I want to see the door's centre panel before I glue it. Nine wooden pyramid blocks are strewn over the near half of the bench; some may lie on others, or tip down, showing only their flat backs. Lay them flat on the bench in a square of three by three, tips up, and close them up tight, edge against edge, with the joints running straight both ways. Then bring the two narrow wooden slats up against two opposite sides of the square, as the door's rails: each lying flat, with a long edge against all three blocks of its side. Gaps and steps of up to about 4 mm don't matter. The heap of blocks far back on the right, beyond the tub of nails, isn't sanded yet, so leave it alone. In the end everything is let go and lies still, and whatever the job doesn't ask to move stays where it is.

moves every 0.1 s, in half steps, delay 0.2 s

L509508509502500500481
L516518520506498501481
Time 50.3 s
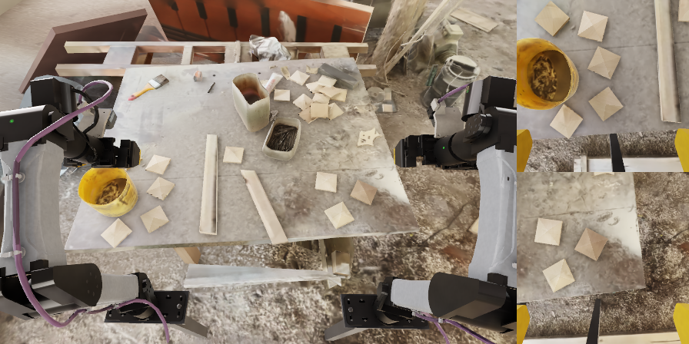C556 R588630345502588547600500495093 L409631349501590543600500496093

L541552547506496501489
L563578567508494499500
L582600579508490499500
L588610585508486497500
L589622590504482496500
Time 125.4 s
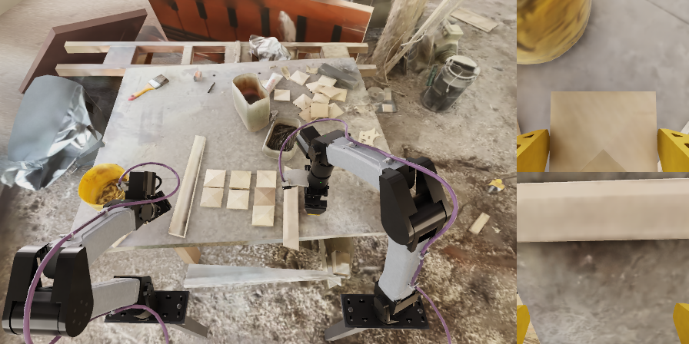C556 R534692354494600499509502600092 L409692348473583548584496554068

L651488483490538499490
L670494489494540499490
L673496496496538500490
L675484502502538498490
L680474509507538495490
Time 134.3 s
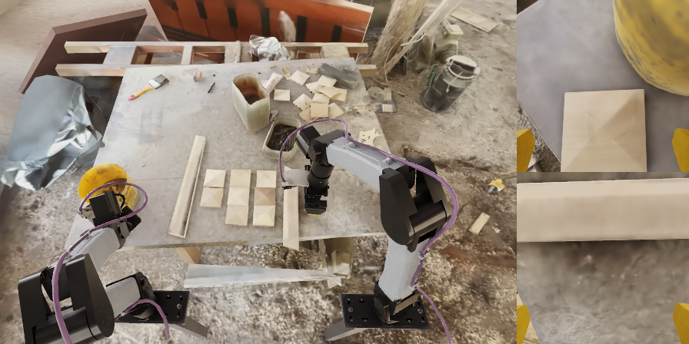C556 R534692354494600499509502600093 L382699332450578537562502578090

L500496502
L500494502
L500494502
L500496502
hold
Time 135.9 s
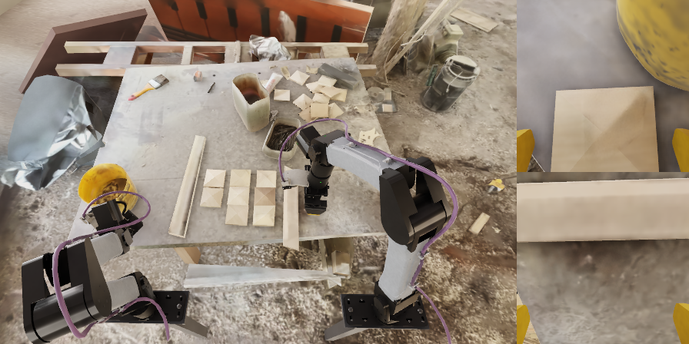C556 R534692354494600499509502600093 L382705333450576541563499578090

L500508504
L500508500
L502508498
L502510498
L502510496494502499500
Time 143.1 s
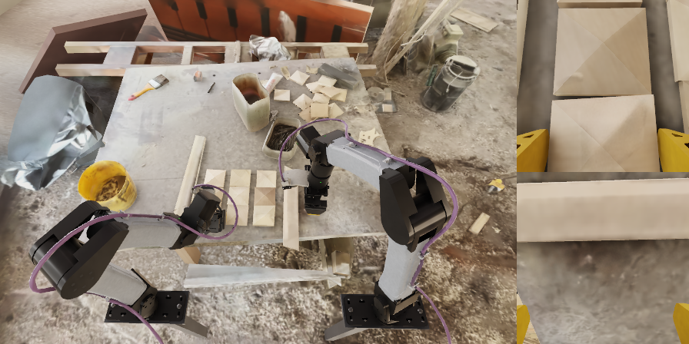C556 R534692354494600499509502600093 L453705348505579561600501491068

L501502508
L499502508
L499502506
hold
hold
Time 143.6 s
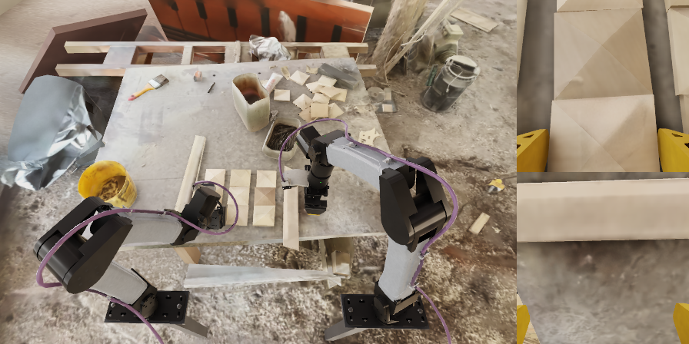C556 R534692354494600499509502600093 L454705350505579561600500491068

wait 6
L498502496
hold
hold
L498502496
L498502498
L498502498
hold
hold
L498502500500500502514
L498502500500500502511
L498498500500500500508
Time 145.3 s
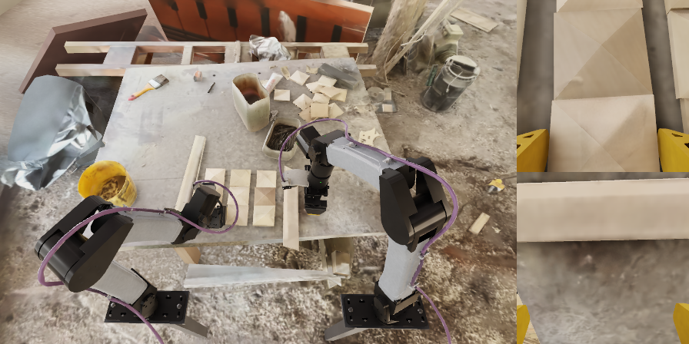C556 R534692354494600499509502600093 L454706350505579561600501491069

L500494502
L510432517511498493500
L523372533522498486500
L514348536521506488500
L503354530517514494500
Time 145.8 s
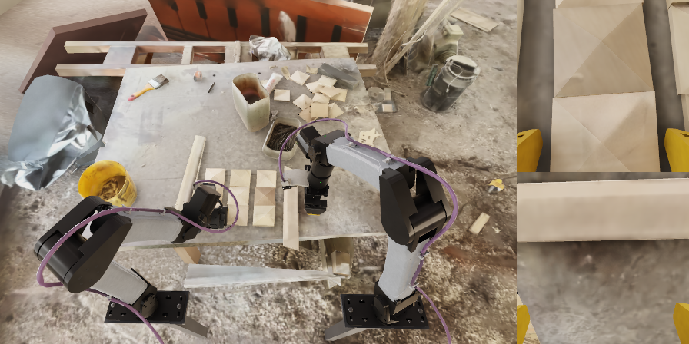C556 R534692354494600499509502600093 L454701351506579561599501490079

L468422521498538516514
L446474517485560533514
L435512523473586543508
L439526530467608547500
L446526535465622545500
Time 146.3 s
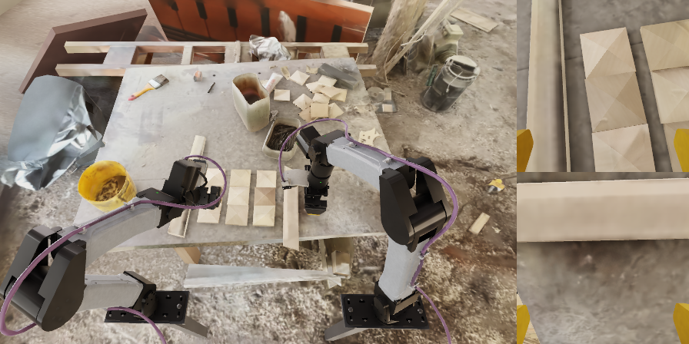C556 R534692354494600499509502600093 L445684359511580559596507473092

L451516529467630543500
L451502525470634539500
L449500523470634537500
L444506516468628537500
R500500502 L441510508466624537500
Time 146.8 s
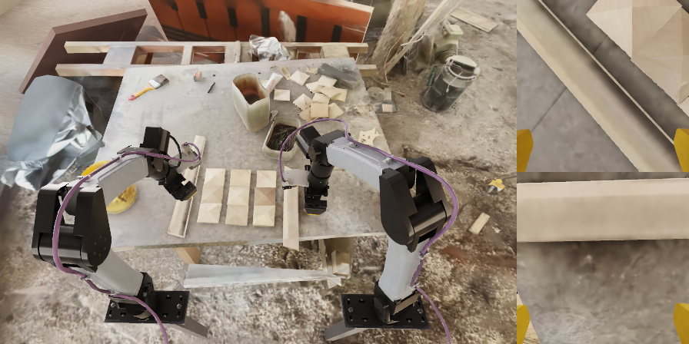C556 R534692354494600499509502600093 L430687371515594529553517417092

R497516508504500500500 L452530501469602529500
R494530516 L460548502473584525500
R492558517 L475574493478554518500
R492584517 L485586492483534512500
R497590508 L491572485487518507500
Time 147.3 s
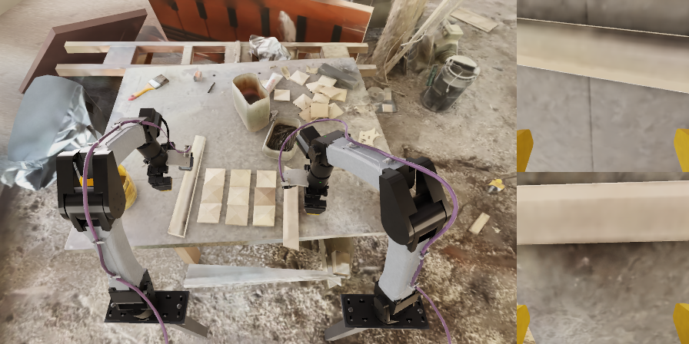C556 R533693355493600501509499600093 L422694377509599507496507400092

R500578504494500497500 L494560483489508505500
R497548506 L496540483494504503500
R495530508 L495528487
R497522506 L495520491
R500522502 L497518492
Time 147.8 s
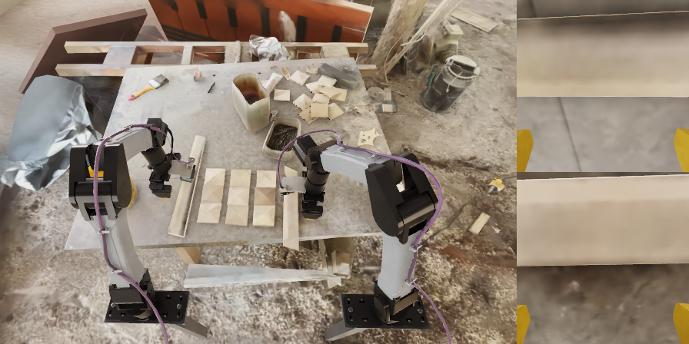C556 R533703356494600499509501600093 L421703376507600500488501401092

R500522500 L497518490
R500522500 L497516490
R502518498 L497510494
R502512498 L498504498
R500504498
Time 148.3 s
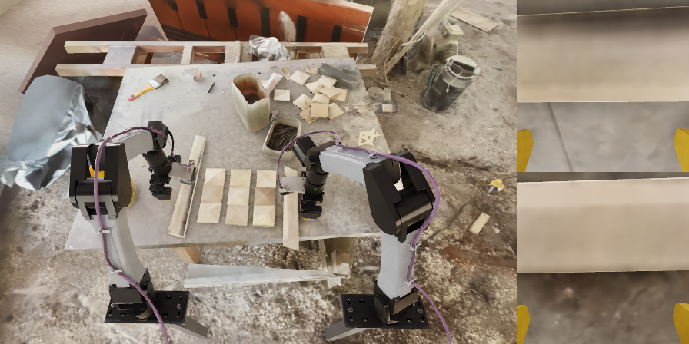C556 R532705356494600499509501600093 L421705375507600499488500401092

hold
R502502496
R502502496
hold
hold
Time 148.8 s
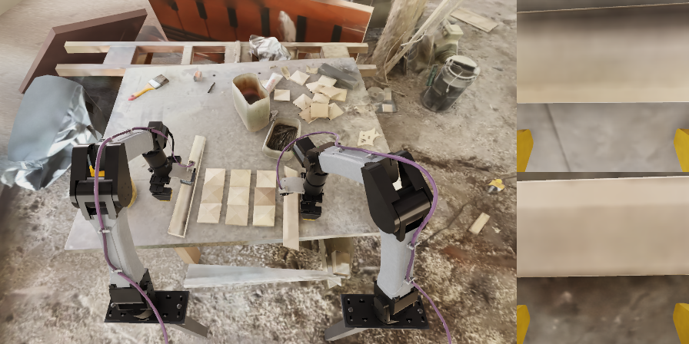C556 R532706356494600499509502600093 L421705375506600499488500401092

hold
R500506500 L502506500
R498512500 L502512500
R492512501 L508512501
R486508503 L516510500
R477504504 L526506501
R467504505 L534506500
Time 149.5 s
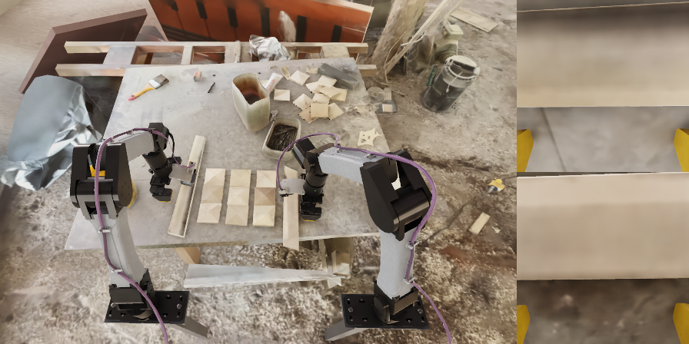C556 R533707356494600499509502600093 L421706374506600498488499401092

R459502508 L546504499
R453502507 L557504498
R453502505 L561504496
R451502503 L563504494501498494500
R451502503 L561504494499496492500
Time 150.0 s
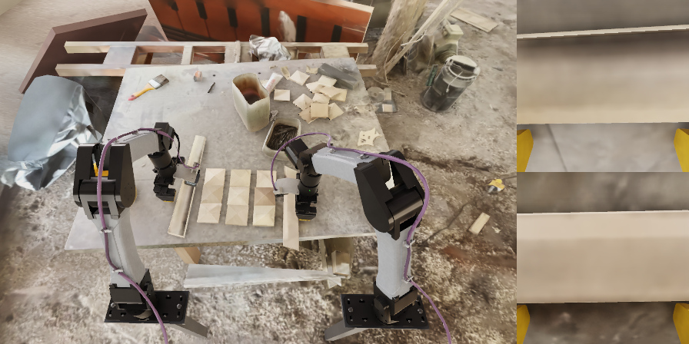C556 R528707357496600500508500600093 L425706374503600499487499401092

R450502501497502506500 L565504495499496492500
R452502501497504506500 L567504495499496490500
R452502501497504506500 L563504494499496490500
R454502501497504506500 L555504496499496490500
R458502500497504506500 L549504495499496490500
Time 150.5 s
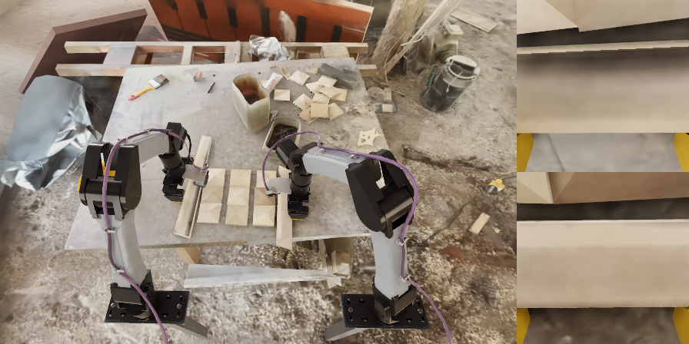C556 R522707358497600500507500600093 L431706374501600499487499401092

R466500498497504506500 L543500496499496490500
R470496499497502506500 L538496498499496490500
R474496499497502506500 L536498498499498490500
R476496500497502506500 L532498497499498490500
R478496500499502506500 L528496499499498490500
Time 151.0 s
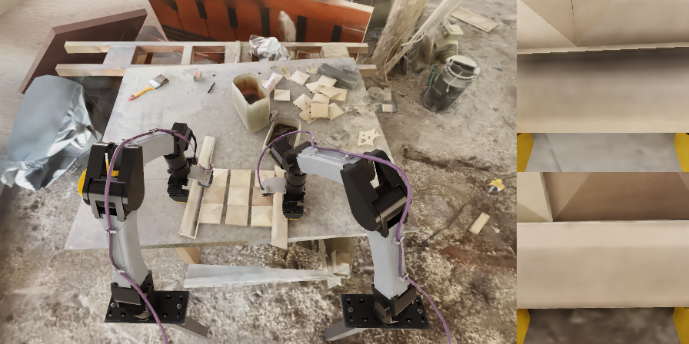C556 R520707358497600500508500600093 L434706374502600499488499401092

R478496500499502506500 L528498499499498490500
R478496498497502506500 L528496499499498490500
R480496500499502506500 L528498499499498490500
R486498501499502506500 L524498498499500492500
R492498499 L518498500
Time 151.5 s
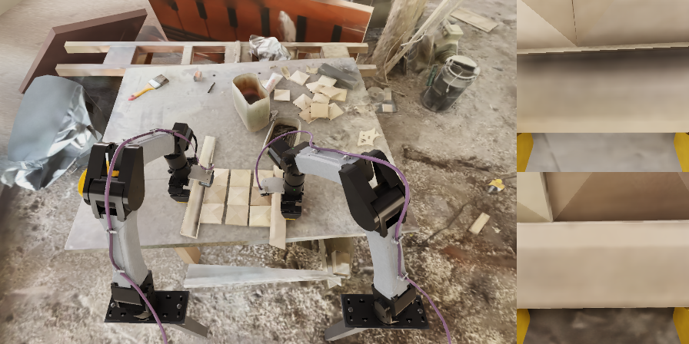C556 R518707358496600500509500600093 L435706373503600499488499401092

R496498502 L508498503
R496498500 L502498502
R496498502 L502498504
R496498502 L502498504
R496498500
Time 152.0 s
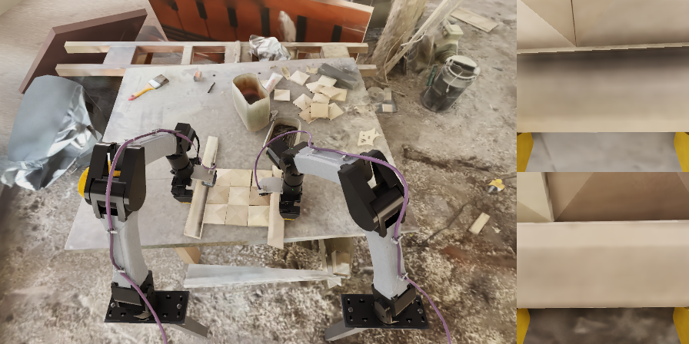C556 R517707358496600500509500600093 L438706373506600498488499401092

R496498500
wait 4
R498498498498496502500
hold
R496498498498494502500
R496498500500492502500
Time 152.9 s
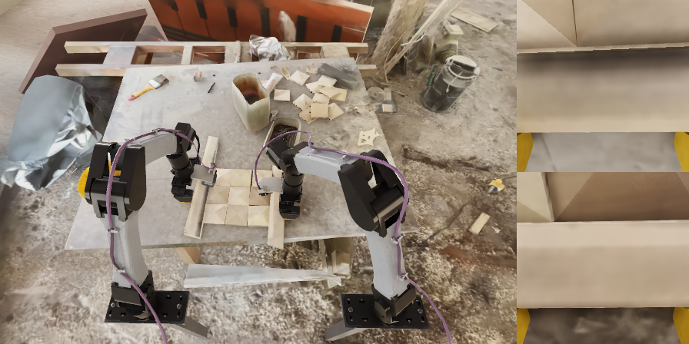C556 R517707358496600500510501600093 L438706373506600498488499401092

R496498500500492502500
R496498500500492502500
R496498500500492502500
R496498500500492500500
R496498500500492500500
R496498500500492500500
R496498500500492500500
R496498502500494502500
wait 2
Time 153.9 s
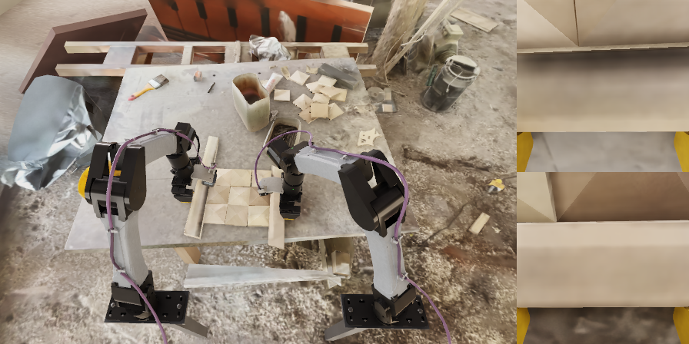C556 R517707358495600499507501600093 L438706373506600498488499401092

R496500502
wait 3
R508498499 L490496501
R518494498 L480492502
R521438508510500505500 L472438519510500499500
R524382519517500508500 L468386537520500498500
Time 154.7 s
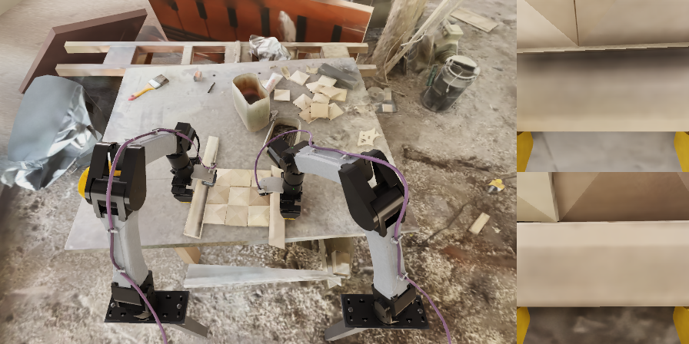C556 R517707358494600499506502600093 L438706373506600498488499401092

R532322517521502510500 L459328526521500496500
R543280516523504510500 L452288501516502498500
R584288501517508514500 L424296474503502490500
R623320479505508515500 L402330454490506483500
R631418457484508502500 L404420434470506483500
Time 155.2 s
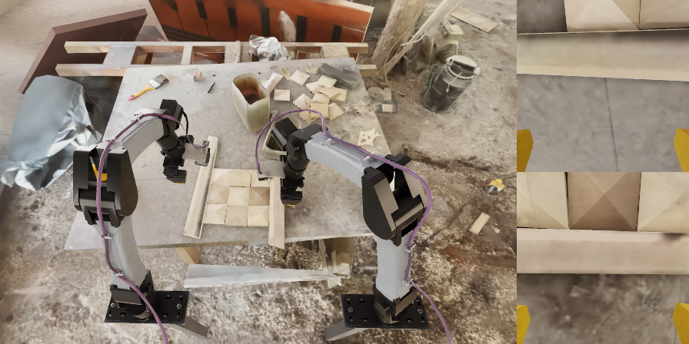C556 R515678363478597510501490599093 L434678384513598515490516402092

R610494451470506495500 L426492420455508485500
R569528455473504489500 L467530426457510491500
R546528461479504488500 L490534441464512494500
R539524470485506486500 L490514457478508500500
R538520478488508485500 L487500467486506503500
